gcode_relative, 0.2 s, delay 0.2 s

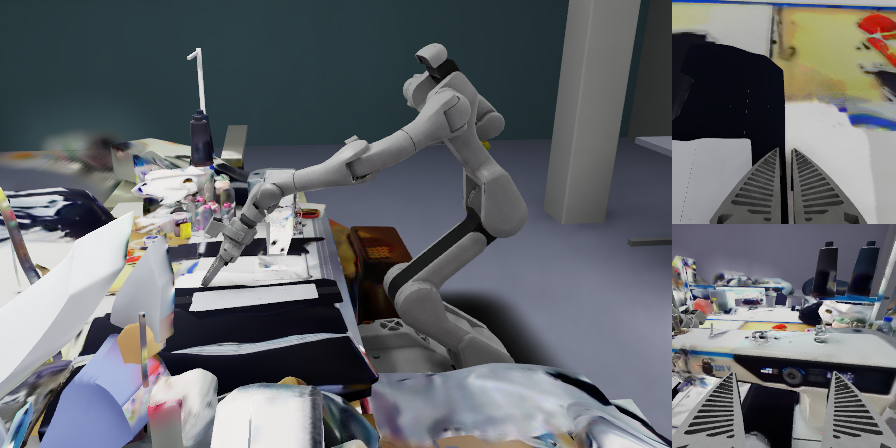R 345 -257 237, 93 0 -36, 0 -100 0, 119. L 752 80 20, 57 -8 -82, -10 -100 3, 14. Base. Camera 659 1861 847, -17 -92 -34, -98 18 0

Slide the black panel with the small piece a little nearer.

T2 G91 G1 X0.1 Y0.3 Z0.0 A0.2 B0.0 C0.0 S0.0
